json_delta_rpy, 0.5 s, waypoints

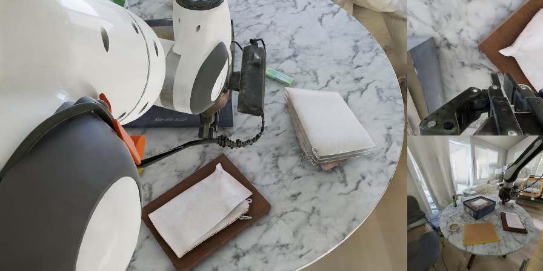R 471 -121 152, 1 2 -100, -100 8 -1, 14. Camera -10 -192 869, 55 10 -83, 5 -99 -9

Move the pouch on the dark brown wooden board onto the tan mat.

{"arm": {"position": {"x": -111.8, "y": -62.7, "z": -15.4}, "rotation": {"roll": -1.0, "pitch": 0.4, "yaw": 8.0}}}
